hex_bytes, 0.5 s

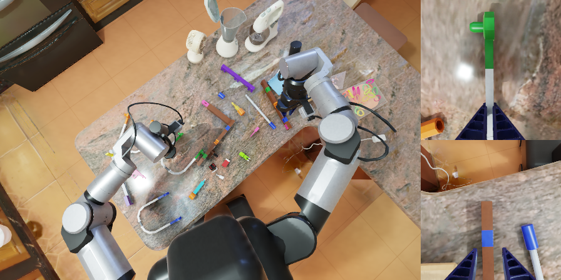R 330 887 261, 19 91 -38, -90 0 -44, 27. L -179 910 123, 7 99 10, 76 1 -64, 8. Camera 960, 0 99 17, 100 0 0

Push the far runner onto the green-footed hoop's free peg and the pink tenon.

800800800800800800BB27E08088087FC7FA7D7FFF
